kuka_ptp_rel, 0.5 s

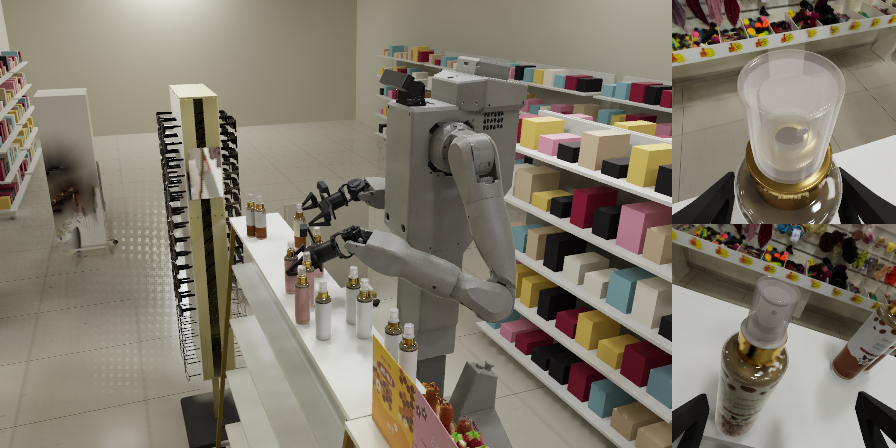R joints 41 -16 -4 148 3 -38 1, 369 -247 109, 93 2 -36, 13 -95 30, 89. L joints -2 29 -23 -127 38 43 -25, 529 107 82, 87 -27 -42, -30 -95 0, 60. Camera 959 1704 822, -32 -88 -34, -94 34 0

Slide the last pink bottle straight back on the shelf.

L: PTP_REL {A1 -6.96, A2 5.72, A3 -0.62, A4 -7.00, A5 2.39, A6 -3.65, A7 -4.07}
L: GRIP(62.2)
